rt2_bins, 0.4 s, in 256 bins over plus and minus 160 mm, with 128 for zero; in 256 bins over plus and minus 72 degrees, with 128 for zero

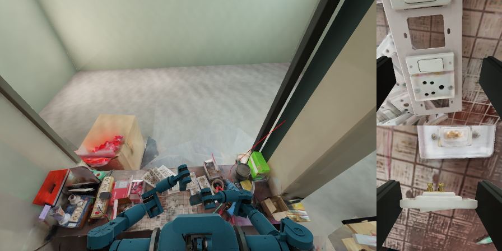R 310 -30 73, 11 11 -99, 24 -97 -9, 56. L 434 91 96, 7 9 -99, -99 -13 -9, 67. Camera -60 22 1265, 69 0 -73, -2 -100 -2

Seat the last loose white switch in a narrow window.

0 147 148 142 152 144 61 80 114 129 158 116 133 105 18
